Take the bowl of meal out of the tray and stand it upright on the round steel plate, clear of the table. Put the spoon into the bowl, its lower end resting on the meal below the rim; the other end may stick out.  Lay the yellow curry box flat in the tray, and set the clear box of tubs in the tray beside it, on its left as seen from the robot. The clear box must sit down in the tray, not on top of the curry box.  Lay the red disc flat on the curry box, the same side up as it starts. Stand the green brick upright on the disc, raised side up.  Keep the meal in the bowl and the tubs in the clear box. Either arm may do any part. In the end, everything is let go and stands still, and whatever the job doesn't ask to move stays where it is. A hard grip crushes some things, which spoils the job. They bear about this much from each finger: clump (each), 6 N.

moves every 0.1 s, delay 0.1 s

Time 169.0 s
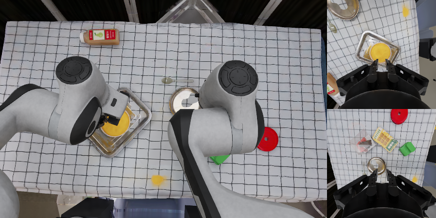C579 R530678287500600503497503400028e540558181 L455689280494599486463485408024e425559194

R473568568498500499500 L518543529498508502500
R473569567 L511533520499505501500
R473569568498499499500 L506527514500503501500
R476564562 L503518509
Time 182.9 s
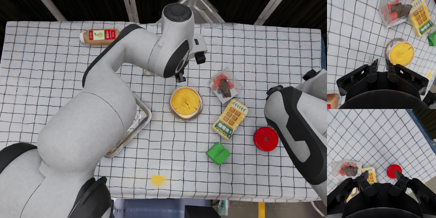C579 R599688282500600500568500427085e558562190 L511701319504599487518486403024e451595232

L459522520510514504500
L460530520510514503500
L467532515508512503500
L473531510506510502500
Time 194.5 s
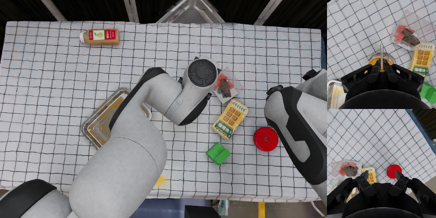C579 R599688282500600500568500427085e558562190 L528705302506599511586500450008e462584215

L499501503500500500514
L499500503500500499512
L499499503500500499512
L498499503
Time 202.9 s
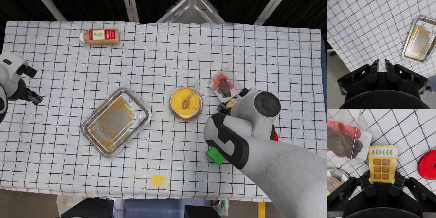C579 R565720278499600501579502439073e550569206 L392682293499600499586500450020e415558194

R503511505
R503511505
R503511505
R503502504
R503493503
R503476503
R503460503
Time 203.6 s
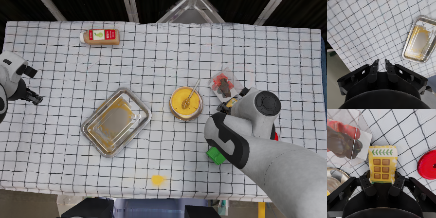C579 R566720278499600500579501439073e550568205 L392682293499600499586500450020e415558194

R502443502
R501432501
R488433499500496499490
R476439498500491499490
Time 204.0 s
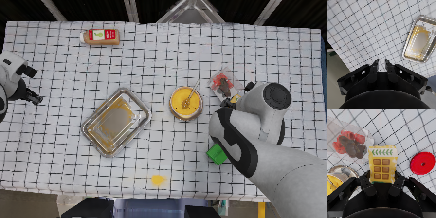C579 R566707279499600500579501439073e549564198 L391682293499600499586500450020e415558194

R449459498500481499490
R427477497500472499490
R411492496500465499490
R406499496499461499490
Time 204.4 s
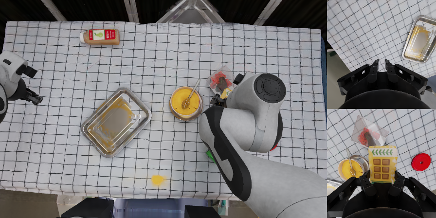C579 R551695281499600501589501454073e545560189 L391682293499600499586500450020e415558194

R407502498499460499490
R410502500500459499490
R412505504500459499490
R412507508500459499490
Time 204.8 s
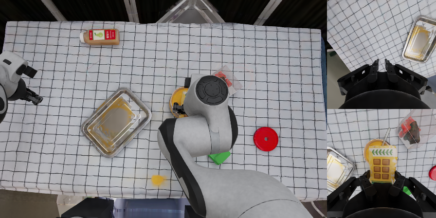C579 R517695279499600500600501497073e538560190 L391682293499600499586500450020e415558194

R413510511500460499490
R414513512499461499490
R415520513499462499490
R414526513499462499490
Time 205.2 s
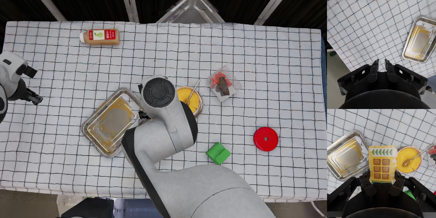C579 R493696280499600501595500531073e532563194 L391682293499600499586500450020e415558194

R419533514499464499490
R422539514498466499490
R442540514498474500490
R459539514499482500490
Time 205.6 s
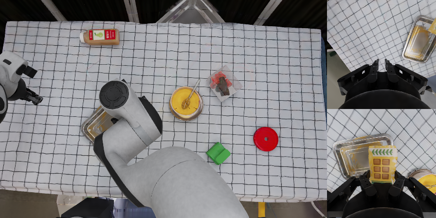C579 R469704280500600501579500562073e525570205 L391682293499600499586500450020e415558194

R478534514499489500490
R489528513500494500490
R494518513501496501490
R495509512502497501490
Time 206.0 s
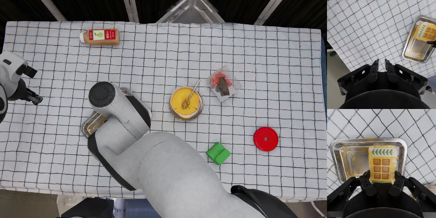C579 R463715281501600498572501569073e521578213 L391682293499600499586500450020e415558194

R495503511502497501490
R495500510502497501490
R495500509502498501490
R495501508502498501490
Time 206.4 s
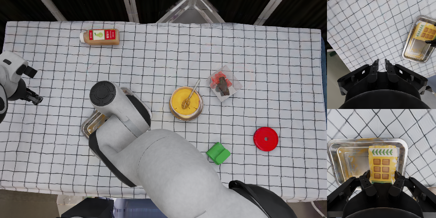C579 R462716282501600498572501570073e521579214 L391682293499600499586500450020e415558194

R496501507
R497502504
R498502502
hold
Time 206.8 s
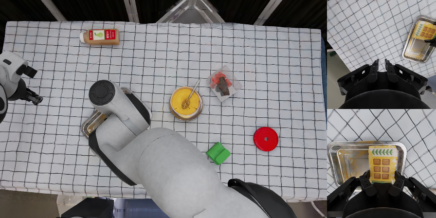C579 R462716284500600500571500571073e521579214 L391682293499600499586500450020e415558194

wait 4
R501503499
R501507499
R501511499
R502513499
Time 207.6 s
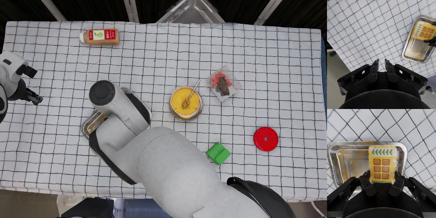C579 R461717284500600500570500571073e520580215 L391682293499600499586500450020e415558194

R502513499
R502513500
R502511500
R501510500
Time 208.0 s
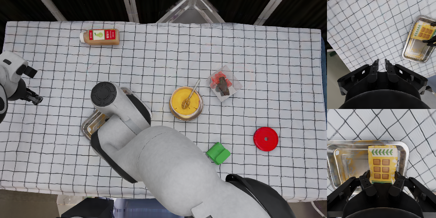C579 R461719284500600500570500572073e520581216 L391682293499600499586500450020e415558194

R501510500500501500514
R501510500500501500512
R501510500500501500512
R501508499500501500506
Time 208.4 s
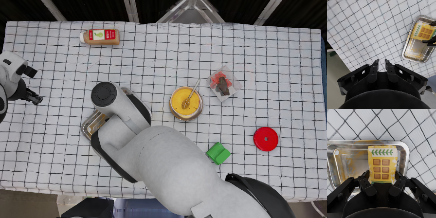C579 R461720284499600500570500572082e520581216 L391682293499600499586500450020e415558194

R501505500
hold
R500497501
R499497500
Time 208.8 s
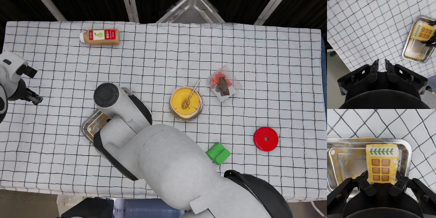C579 R462722284499600500570501572085e520583217 L391682293499600499586500450020e415558194

R500497500
R501498499
R502498498
R503493497
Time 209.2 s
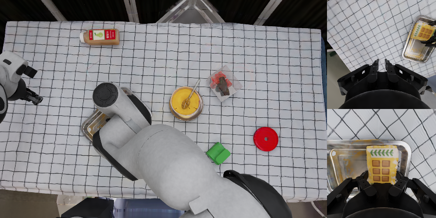C579 R461722284499600500570501571085e520583217 L391682293499600499586500450020e415558194

R504488496
R505479496
R505472495
R510459493 L513501497500501499510
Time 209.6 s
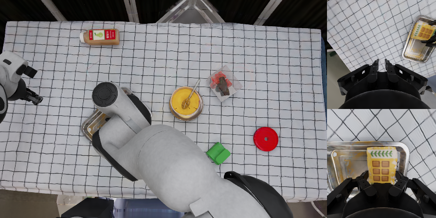C579 R461720285499600501570500571085e520582216 L391682293499600499586500450020e415558194

R515449490498502499500 L527502494501501499510
R539450486496510499500 L551504488501503499508
R561456482495518498500 L571504482502503499500
R581464479494524498500 L587503476503503498500
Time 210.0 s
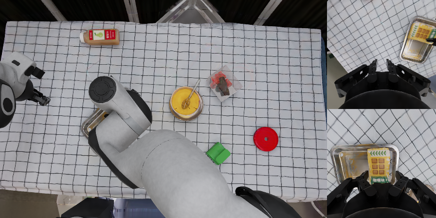C579 R467706287501600502575498566085e524574210 L402685292500600499585500447030e416558193

R592470476494527498500 L594501473504503498500
R595475475494528499500 L595500470504503498500
R595477474494529499500 L593500469504503498500
R593483473494530500460 L591500469504503498500
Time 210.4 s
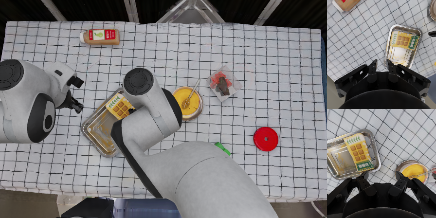C579 R491700285502600498589499546085e532567202 L427687287502600502582499443030e419557190

R592488473494530500460 L590501470503503498500
R590493473494530500460 L590501471503503498500
R589496474494531501460 L590501472503503498500
R586499475494530502469 L590502474503503498500
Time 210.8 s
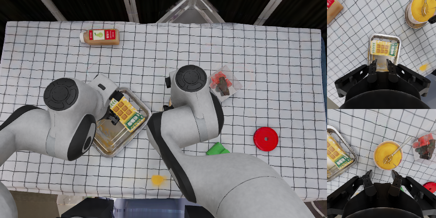C579 R525697281503600493599498513052e540562195 L460688278504600505578500437030e424556187

R585501476494529502478 L590504475503502498500
R583505477494529503488 L590508477503502498500
R582508478494530503500 L591510480502502498500
R580511480494530504500 L592511483502503498500
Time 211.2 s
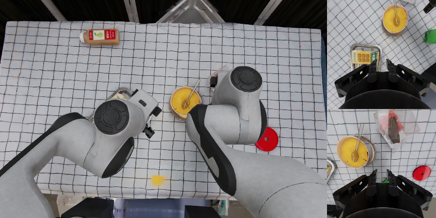C579 R553699277500599489599498483030e546561193 L487689269508599508575499434030e430557187

R579514482494530504500 L593512486502503499500
R578518485494530505500 L594512487503503499500
R578520489495530505500 L595513488503503500500
R579521492495530506500 L596513488503503499500
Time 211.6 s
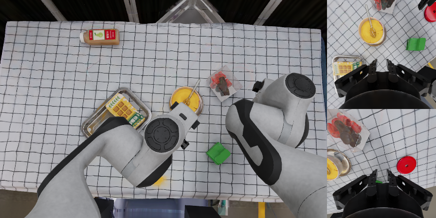C579 R577701272496599487590498457030e552563194 L511691262510599508572498430030e439560191

R579521494495530506500 L597513489503503499500
R575520496495529507500 L597513489503504499500
R571520498496528507500 L597514489504504499500
R552522501497521506500 L598514489504504500500
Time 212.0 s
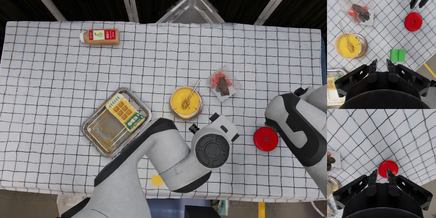C579 R604706268490598486574498432030e561567200 L539694256514599510568498427030e451567196

R534525503498515506500 L598514489503503500500
R513526505498508505500 L596518490503503501500
R499526506499505505500 L594523491504503501500
R493519506499503505500 L578532495504502501500
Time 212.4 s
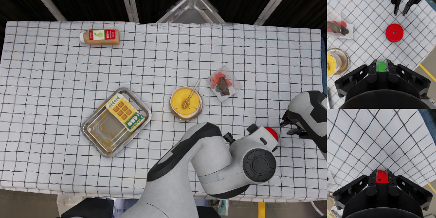C579 R617712267486598486563497422030e568573205 L571698248518598510563497422030e467579200

R493512506500502504500 L563540499504501502500
R493506506501502504500 L542539505504500502500
R493503506501501504500 L527533509504499503500
R492503505501501504500 L516525511504499502500
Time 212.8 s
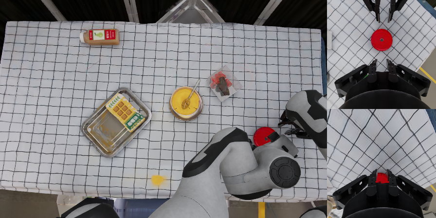C579 R617715267486598485563497422030e569575207 L585709244519598510561496421030e477590201

R492503504501501504500 L511518511504499502500
R493503503501501504500 L508509509504499502500
R496503501 L507502508504499501500
L506497506505499501500
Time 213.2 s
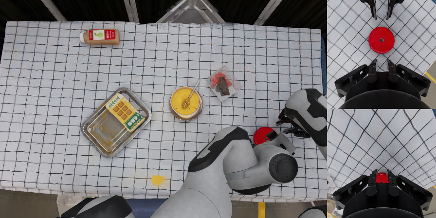C579 R615715269484598486561499421030e570575207 L587716245518598509562496421030e481596203

L505495506505499501500
R501499499 L505495505504499501500
L504495505504499501500
L503497504503499501500
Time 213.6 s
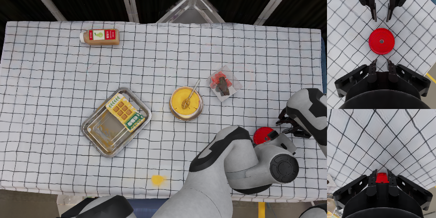C579 R615716268482597486561500421030e570576207 L588715246518598511562498421030e482597202

L501498502
hold
hold
hold
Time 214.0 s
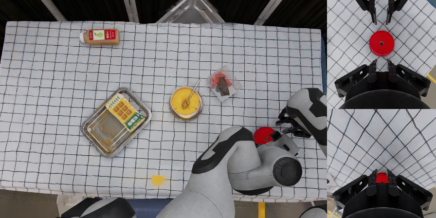C579 R615715269482597486562500421030e570576207 L588715247518597513562499422030e482597202

hold
hold
hold
hold
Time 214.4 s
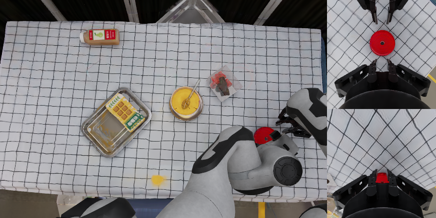C579 R615715269482597486562500421030e570576208 L588715247517598513562500422030e482598202

R500504498 L502505500
R500508498 L503509500
R500512497 L504513501
R500516497 L504515501
R501515498 L504512501
R502513499 L504508500
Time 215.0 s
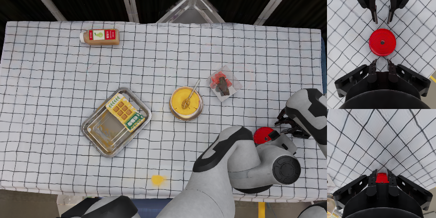C579 R615718268481597485562500421030e571577208 L588719247516598513563500422030e483600202

R503510501 L504505500
R503509503 L504503500
R503508503 L503502500
R503508503 L503502501
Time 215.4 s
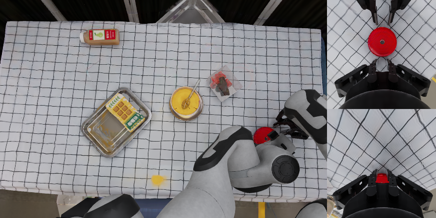C579 R614719267480597485562500421030e571577209 L588720247516598513563500422030e484601202

R503508503 L502502501
R503508503 L502502501
R503508503 L502502501
R503507503 L502502501
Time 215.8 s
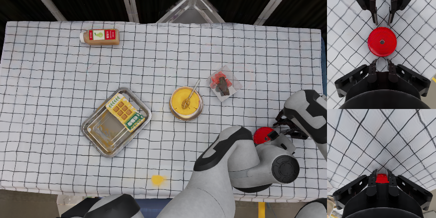C579 R614719267480597485562500421030e571578209 L589720247516598513563500422030e484601202

R503507503 L502502501
R503506502 L502502501
R502504501 L502502501
R501502501 L502502501
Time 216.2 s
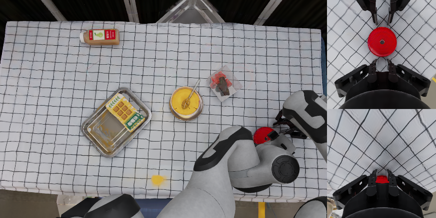C579 R615720268481597486562500421030e571578209 L589720247516598513563500422030e484601202

R501502501 L502502501
R501502501 L501502500
R501502501 L501502500
R501502501 L501502500
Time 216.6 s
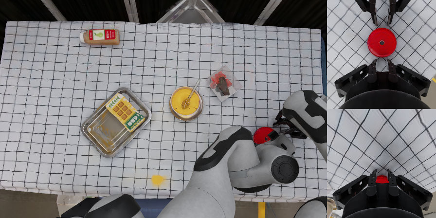C579 R615720268481597486562500421030e571578209 L589720247517598513562500422030e484601202

R501500500 L500500500
R501498500 L499498499
R500499499 L501498500
R498499498 L502498501
R497499497 L503498502
R495499496 L504498503
R493499494 L505498504
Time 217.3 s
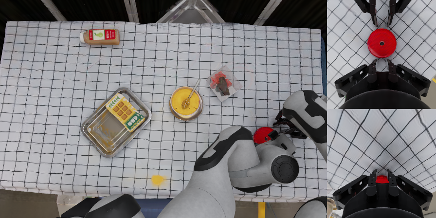C579 R615720268481597486562500421030e571578209 L590720248517598514562500422030e484602202

R491499492 L506498505
R490498491 L506498505
R488498490 L506498505
R487498489 L505498504
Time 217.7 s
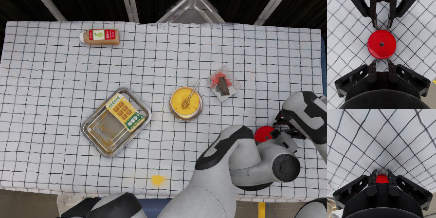C579 R615721268483598487562501421030e571578209 L592720249518597514563499422030e485603203

R486498488 L504498504
R486493488 L504493504
R486487488 L504487504
R486479488 L504479504
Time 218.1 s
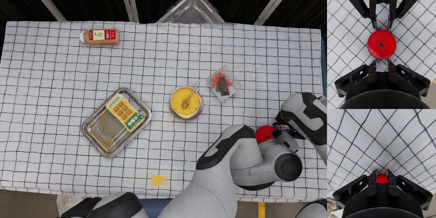C579 R615720268483598488562501421030e571577209 L592720249517597514563500422030e485604203

R486471488 L504470503
R478460488497500501500 L496459504
R470453487496499502500 L487449504
R458450488495499502500 L475443504
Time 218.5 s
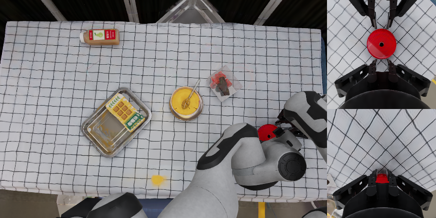C579 R615713270484598491562503421030e569574205 L592716251517597515563501423030e484601203

R448451487494499502500 L464442504499501499500
R452465484493500502500 L468453500
R461479480493501502500 L476465497
R472491476492501502500 L486476493499502499500
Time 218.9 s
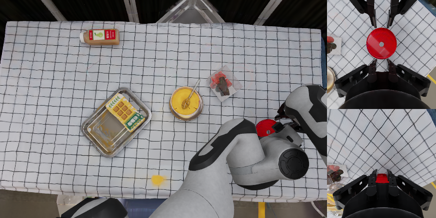C579 R607702273484598492563504423030e564568200 L585705254516598516565502424030e479593202

R479497475492501502500 L494482492499503498500
R483499477492501502500 L498484493499503498500
R484498479493501501500 L499484495499502498500
R484497480493501501500 L500483496499502497500
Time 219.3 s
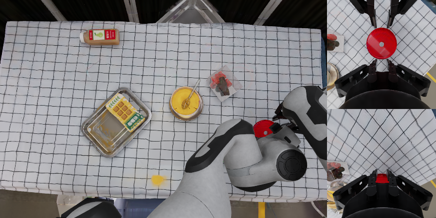C579 R606702272483598491563504423030e563567199 L583705253515598515564502423030e478591202

R485497480493501501500 L500483496499502497500
R471490483493501501500 L487476499499502497500
R458483485493501502500 L474469501499502497500
R457482486493500501500 L473468502499502497500
R448482487493500501500 L464468503500501496500
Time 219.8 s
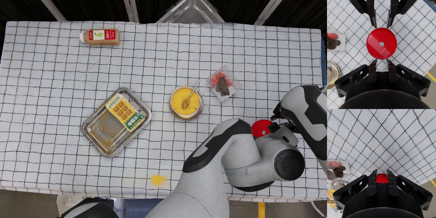C579 R603701272483598491563504423030e562567198 L580704254514598515564502424030e476589202

R443484486492500501500 L459470502500501496500
R450488483492500502500 L465474499500502496500
R447491483492500502500 L462477499500502496500
R444493484492500501500 L459478500500502495500
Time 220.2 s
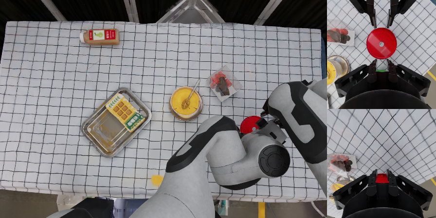C579 R591697276482598490564504424030e558565197 L569701256514598516565503424030e469581201

R451494483493501501500 L466480499500502495500
R447494484493501501500 L462480501500501496500
R444493485493501501500 L459479501500501496500
R452494484493501501500 L466479500500502496500
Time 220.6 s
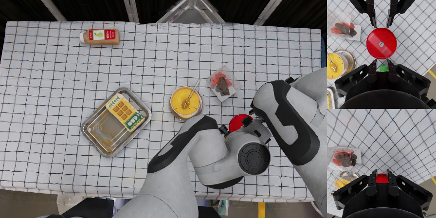C579 R580697277482598489565503424030e555564196 L558700258515598516566502425030e464576201

R448493485493501501500 L463479501501502495500
R445493486494501502500 L460479502501501495500
R452494484494501502500 L467480501501501496500
R448494485494501502500 L463480502501501496500
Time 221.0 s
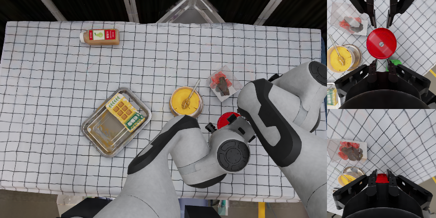C579 R569696279481597488566503425030e553563196 L547699260515597516567502426030e458572200

R446494486494501502500 L460480502501501496500
R453494485494501501500 L467480501501502496500
R449494485494501501500 L463481502501502496500
R446494486494501501500 L460481503502501496500
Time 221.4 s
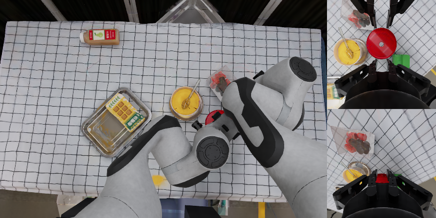C579 R559696281481597487567503426030e550563196 L538699261516597516567501426030e454569199

R453495485494502501500 L468481502502501495500
R450496486494501501500 L464482502502501495500
R447496487494501501500 L462482504502502495500
R455496487494501501500 L469482503502502496500
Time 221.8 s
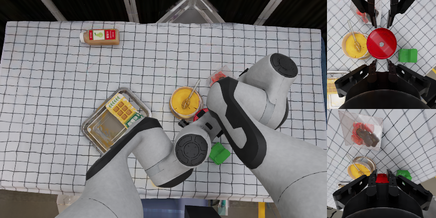C579 R547695283480597486567503426030e548563196 L526699263517597516568501427030e448565197

R451497489494501501500 L466482504503501496500
R448498490494501501500 L463482505503501496500
R456500488494501501500 L470482503503501496500
R452501490493500501500 L466482504503501496500
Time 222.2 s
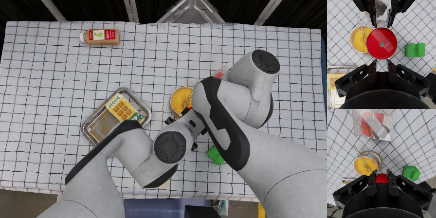C579 R536694285479597486568504427030e545563197 L515698265517597517569501427030e443563196

R449503491493500501500 L464482505503501496500
R456504490493500500500 L470483504503501496500
R452504491493500500500 L466483505503501496500
R449504491493500500500 L463483505503501496500
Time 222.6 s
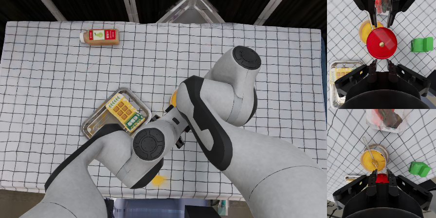C579 R527693286479597486569504427030e543564198 L505698266517597517569500428030e439561195

R456504490493501500500 L470483505504501496500
R453504491493501500500 L467483505504501496500
R450504492493500501500 L464483506504501497500
R457505491493500500500 L471483505504501497500
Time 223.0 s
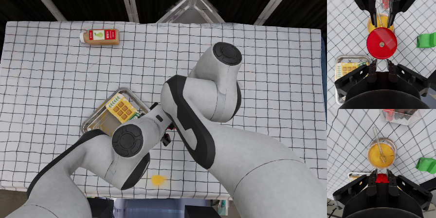C579 R514693289479597485569504428030e541565200 L494698269519597517570499429030e435560193

R453505492493500500500 L467484505505501497500
R450505492492500500500 L464484506505501497500
R457505490492500500500 L471485504505501497500
R454508491492500500500 L468488505504501498500
